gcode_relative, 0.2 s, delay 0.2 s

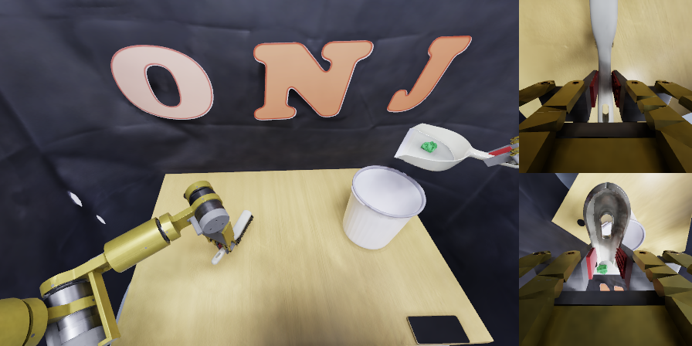R 582 -657 460, 34 47 -81, -79 61 2, 25. L 480 115 140, 14 -6 -99, -42 -91 -1, 18. Base. Camera 58 -1 912, 71 0 -70, 0 -100 0

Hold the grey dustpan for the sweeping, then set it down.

T1 G91 G1 X-1.3 Y-2.4 Z0.9 A0.3 B0.1 C-0.3 S0.0
T2 G91 G1 X0.0 Y0.0 Z0.0 A0.0 B0.0 C0.0 S0.0
